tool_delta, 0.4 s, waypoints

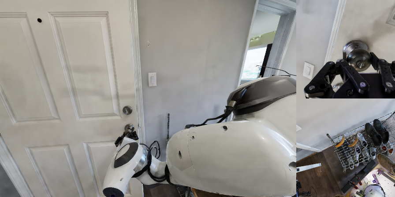R -147 383 542, -6 3 100, -95 29 -7, 54. Camera 516, -1 27 96, 100 4 0

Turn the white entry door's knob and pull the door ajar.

R500500502501496503460
